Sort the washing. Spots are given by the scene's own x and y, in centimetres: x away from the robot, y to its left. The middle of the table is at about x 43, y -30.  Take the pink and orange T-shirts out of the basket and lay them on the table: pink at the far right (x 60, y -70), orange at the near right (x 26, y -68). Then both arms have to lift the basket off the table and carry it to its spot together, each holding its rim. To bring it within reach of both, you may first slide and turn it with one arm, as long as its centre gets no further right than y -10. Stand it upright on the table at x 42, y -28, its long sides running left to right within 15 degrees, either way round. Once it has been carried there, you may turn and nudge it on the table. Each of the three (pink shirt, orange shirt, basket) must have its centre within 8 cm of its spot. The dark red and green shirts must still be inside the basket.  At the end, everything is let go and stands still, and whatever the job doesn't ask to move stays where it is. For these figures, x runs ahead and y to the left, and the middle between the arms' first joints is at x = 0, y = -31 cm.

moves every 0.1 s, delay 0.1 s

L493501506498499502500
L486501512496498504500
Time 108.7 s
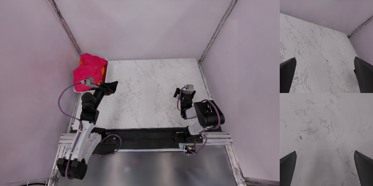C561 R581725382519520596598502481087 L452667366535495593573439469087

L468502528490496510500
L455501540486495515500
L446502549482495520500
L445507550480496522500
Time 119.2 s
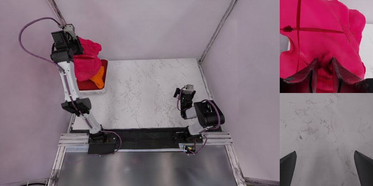C561 R581725382519520596598502481087 L402640414494543590600499507020

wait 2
L509501498
L518502496
L542506491498500500490
L563504486498500500490
L578500483498500500490
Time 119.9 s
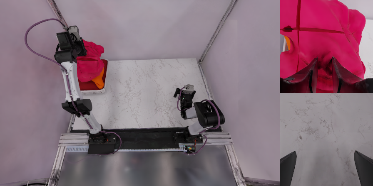C561 R581725382519520596598502481087 L413645413495548588600500505020

L580499480499498500490
L574504480497495500490
L569515479494493500490
L564524478492493501490
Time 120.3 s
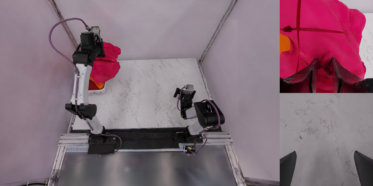C561 R581725382519520596598502481087 L444643408501548588600500499020

L560532478491493501490
L555544479489495502490
L552557480487497503490
L547569482486499503490
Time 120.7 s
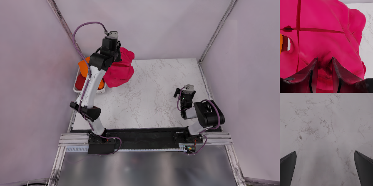C561 R581725382519520596598502481087 L469653399504555583600500495020

L544573483487500503490
L540572491488500502490
L538566497491500501490
L536565509492499500490
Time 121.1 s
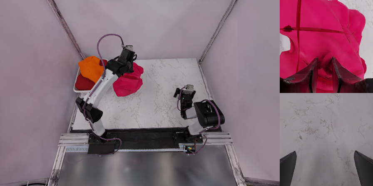C561 R581725382519520596598502481087 L481671394506565575600501491020

L534574515490498501490
L531581521488498502490
L530583522487498502490
L529582522487499502490
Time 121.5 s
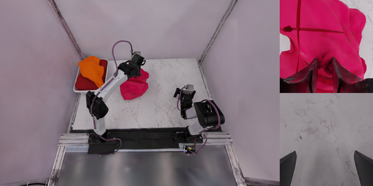C561 R581725382519520596598502481087 L492696401504574568600502492020

L530578521487499501490
L529572519488499500490
L528567516488500500490
L523558510488500500490
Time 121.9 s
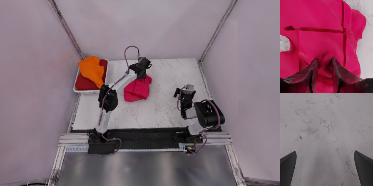C561 R581725382519520596598502481087 L500713408502578562600502493020

L519553505488500500490
L511547497488500501490
L504538492489500503490
L500527489490500503490
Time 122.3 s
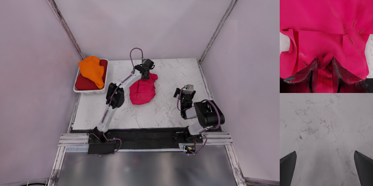C561 R581725382519520596598502481087 L506724413504581559600500493020

L498521488492500503490
L496520487492500503540
L495521487492500503540
L495521487492501503540
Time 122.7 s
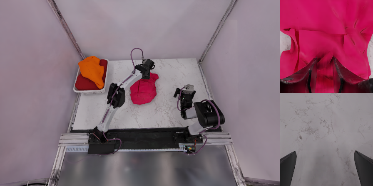C561 R581725382519520596598502481087 L506724414505581558600499494056

L495521487492501504531
L494520488493500504527
L494519489494500504518
L496513492496500503500
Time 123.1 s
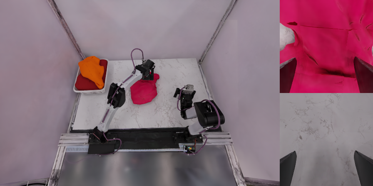C561 R581725382519520596598502481087 L506727411503584554600500493086

L498506495
hold
L501498501
L500498501
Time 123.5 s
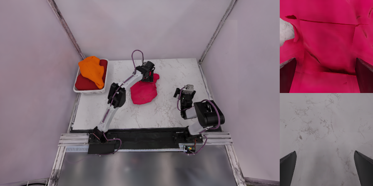C561 R581725382519520596598502481087 L505729410502585552600502493086

L500497501
L500498501
L500498501
L500498501
L500498501
L500498501
L500498501
L500498501
L500498501
L500498501
L500498501
L500498501
L500498501
L500498501
L500498501
L500498501
L500498501
L500498501
L500498501
L500498501
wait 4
R499498500 L499490501
R497497501499499500500 L497482501502500499500
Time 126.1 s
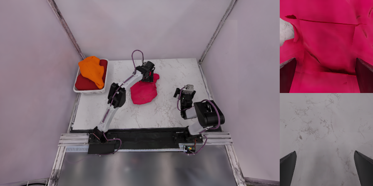C561 R581725382519520596598502481087 L505729410502585552600502493086

R493492503496499500500 L490462502504499499500
R489486505495498500500 L484443501507498499500
R483476509493497501500 L471427501509496499500
R480473511491497501500 L459419504510493500500
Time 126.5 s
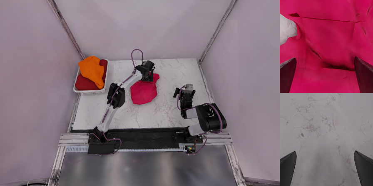C561 R578719384515523596599502484087 L503718410504583556600500494086

R475475510485496501500 L441427505509489501500
R472479508481496501500 L428444505506487503500
R467482507477495500500 L418462502503484504500
R463484506476494499500 L414471501502483505500
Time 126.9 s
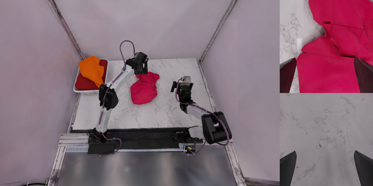C561 R569709389509532594599502490087 L487700412498578563600498505086

R459488506476493499500 L414473500502482504500
R456493508476493498500 L415471500503482503500
R453503508476492497500 L415471501503481503500
R450507509478492497500 L415473502503480503500
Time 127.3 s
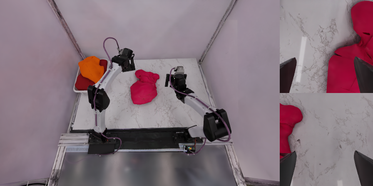C561 R554702394500548588600500499087 L462693413485576563597499524086

R448508510481491497500 L415478504503479503500
R446508512483490497500 L415483505502479503500
R443507514485489498500 L415487507503478503500
R441506515486489498500 L415487509503477504500
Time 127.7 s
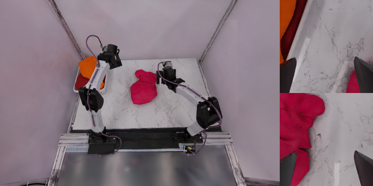C561 R538704399493561579599497510087 L436689415471575560590500544086

R440505515487488499500 L416487513505476504500
R439505515487488499500 L416489517506475504500
R445505512487489499500 L422501518503476504500
R450505510487489499500 L428511517500477503500
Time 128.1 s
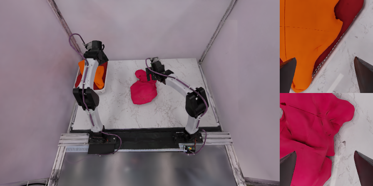C561 R518705407485569571597498523087 L410682420455568557577498564086

R464506503489492499500 L447512511498483502500
R475505499491494499500 L463510506498487502500
R487505494493496498500 L480507499498492502500
R492502494496498499500 L490505499498495501500
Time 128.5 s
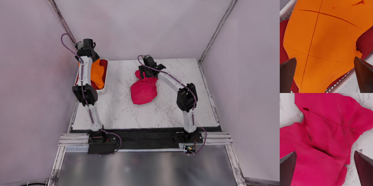C561 R510706409481574564596499529087 L397684423446567551568498574086

R495500495497498499500 L493506498498496501500
R495499497 L493506499498497501500
R495498498 L493507499498497501500
R494498499 L493507499498497501500
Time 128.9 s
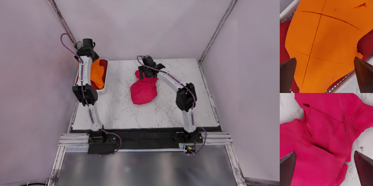C561 R509706408482576563596499529087 L397683423446567550567499574086

R495499499 L494507499498497501500
R496501498 L495506500
R498501499 L497503500
hold
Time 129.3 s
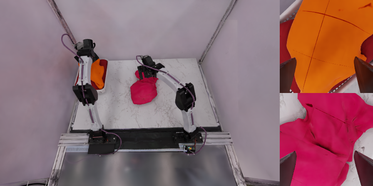C561 R508706408481576562595499531087 L395686423444568547565501576086

L500497499
L500497500
L500497500
L500497500
L500497500
L500497500
L500497500
L500497500
L500498500
L500498500
L501498500
L501498500
L501498500
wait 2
R499509504 L498510502498501498500
R497519507 L495521505497501496500
R494539513501499501500 L492540507494501494500
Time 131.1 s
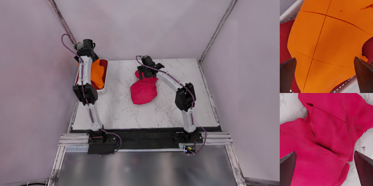C561 R508707408481576562595499531087 L394686423444568547565501576086

R493558516500498501500 L491557511492502491500
R495567515 L495565511492502492500
R496566513 L501566510493503493500
R498549510 L506551507495503495500
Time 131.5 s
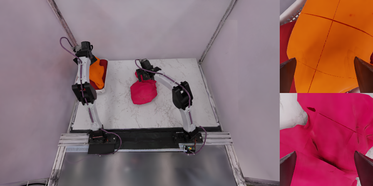C561 R505724412479577560595500532087 L390698423446574541563502577086

R500535508 L507532509499503496500
R502522506503499501500 L506516510502503497500
R504519504 L506516506500503497500
R506517501 L506516504499503497500
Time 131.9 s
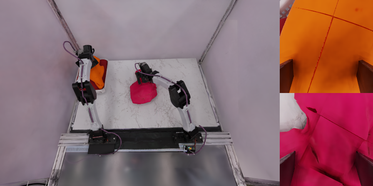C561 R503730413477575562594500534087 L390702425447574543564501577086

R506516500 L506515502498503497500
R507515499498500499460 L506514501498503498460
R507515499498501499460 L506514500497502498460
R507515498498501499460 L505514498496502498460
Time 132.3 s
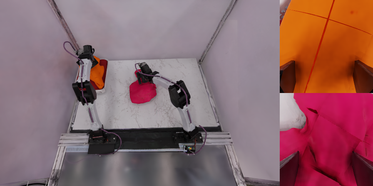C561 R503730414476574563594501534048 L390703426448573544564500577048

R507515497498501499460 L506513499497502498460
R507513497498501498460 L505512499497502498460
R506510497498501498460 L505512499497502498462
R504508497498500498472 L505511499497502498463
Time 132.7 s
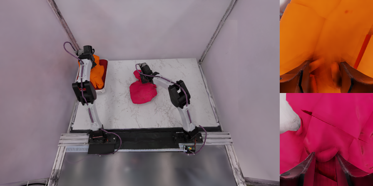C561 R504732414477574563594501533028 L390703425448573544564500577038

R503506496498500499473 L505510499497502498463
R502505496498500499473 L505510499497502498490
R502497497 L505502498498502498490
R502489497 L506494496498502499490
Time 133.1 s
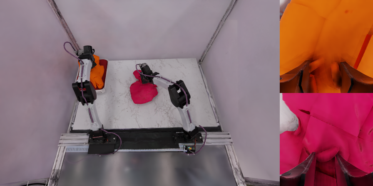C561 R504733414477574563594501533027 L390703425448573544564500577038

R502469497 L510472491499504500490
R502449497 L513451485501505502490
R502433498 L516429476504507504490
R501423500 L520412468507509507490
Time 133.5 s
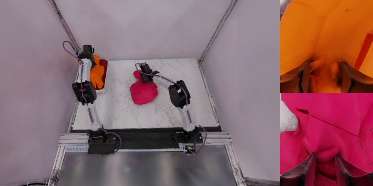C561 R505728413479577560594499534027 L392700423449575543566502575038

R500429500503500502490 L523395464511510510490
R500438500503500502490 L521385463515510511490
R500452499504500502490 L516395464515508512490
R499458501505500503490 L511408466513506512490
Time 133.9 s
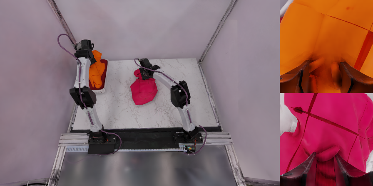C561 R505718413480579558594499534025 L401675414452568555575499566038

R498464503506500504490 L505429474510504511490
R497463505506500504490 L500442479508501509490
R496463506507500505490 L496457485507499508490
R496462506507500505490 L494465488506498506490
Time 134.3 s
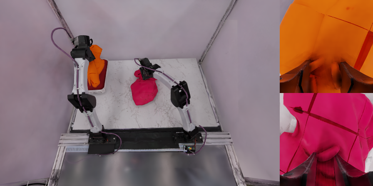C561 R506717412481580556594498534025 L404663410452563561579500562038

R495465507507500505490 L493472491506497506490
R496469505507500504490 L494472492507497505490
R498474504506500504490 L494471493508497505490
R499483502504500503490 L494471494508497505490
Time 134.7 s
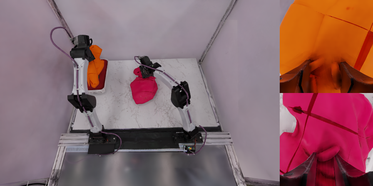C561 R505711413479577560594500534024 L404663409452564560579502561038

R499493502 L494472494508497504490
R499503502 L496476496507498503490
R499509502 L497483499506499502490
R499509502 L499491502503499501490
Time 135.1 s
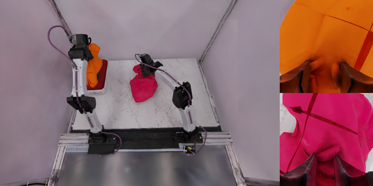C561 R505707413477575562594500534024 L402656407448558562577501563038

R499509502 L500499504
R500509501 L501504504
R500510500 L501510504
R501510499 L501514504496501499490
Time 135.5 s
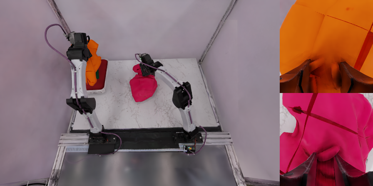C561 R504706414477574563594501534024 L402652406447555565577499564038

R501510499 L501513504496501499490
R501510499 L501513504497501499490
R501510499 L501511504497500499476
R501510498 L501507502499500499476
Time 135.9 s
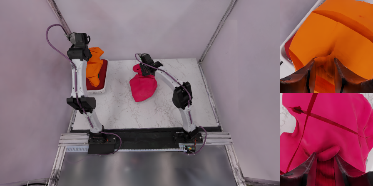C561 R504707414477574563594501534024 L402655407447557563577502563025

R501509498 L502501501500500499476
R500507498 L501498499
R500503499 L501497499
L501497499
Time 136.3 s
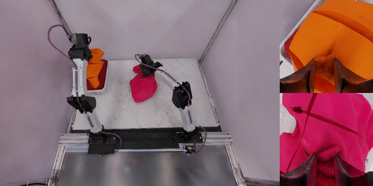C561 R505709414478575562594500534024 L402656408447558562577502563025

L501497499
L501497499
L501497499
L501497499
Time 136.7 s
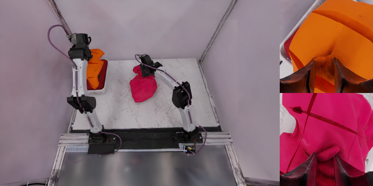C561 R505709414478575562594500534024 L402656408447557563577502564025

L501498499
hold
hold
hold
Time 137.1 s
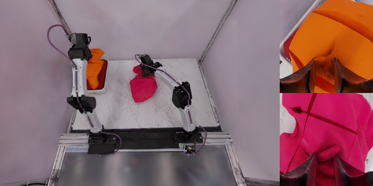C561 R505709414478575562594500534024 L402655408447557563577501564025

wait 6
R499498500
R499498500
R508498504501502500490 L505500498500503500490
R517497507501504500490 L511501497500505500490
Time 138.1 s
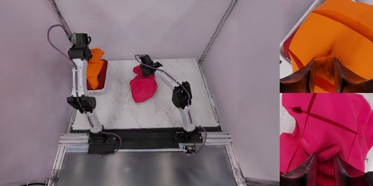C561 R505709413478576561594500534024 L402656408448558563577501563025

R539497516502508500490 L526502494499511500490
R560496524503512500490 L538498492501516499490
R577494530504516500490 L548495492502520500490
R583483533507517501490 L552493491502522500490
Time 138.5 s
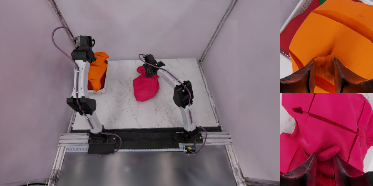C561 R519715419486579560597499524024 L413660404457562565584502554025

R581472535511516501490 L552494493502523500490
R577467535513515501490 L552498494501523500490
R575468535513515500478 L552502494500523500490
R577472534512515500479 L552502493500524500490
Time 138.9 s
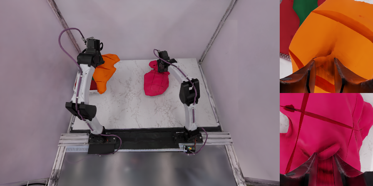C561 R548713430499576565600499503021 L432660400475563573595502531025

R578474535511516499479 L553501493501524500490
R579474538511516499490 L553500493501524500490
R578476541511516498490 L553500492502523499490
R578487539508516498490 L553501492502523499490
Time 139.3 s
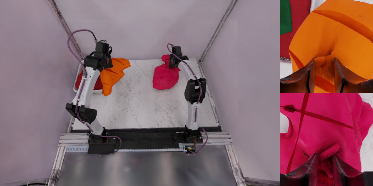C561 R572706441510570571599501486021 L449662397493565575600501508025

R572504531504514498490 L552504491502522499490
R566514526502513498490 L552503491503521499490
R555526519499510498490 L553504491504520499490
R545532517498507498490 L553503491504519498490
